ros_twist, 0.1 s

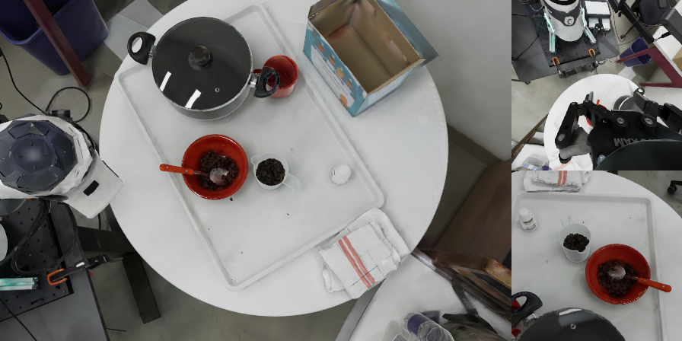R 329 24 392, -20 30 -93, 33 92 23, 88. Camera 553 -243 1102, 7 19 -98, 93 -37 0

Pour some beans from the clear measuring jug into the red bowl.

twist: {linear: {x: 0.198, y: -0.076, z: -0.129}, angular: {x: -0.07, y: 0.10, z: -0.33}}
gripper: {position: 0.088}
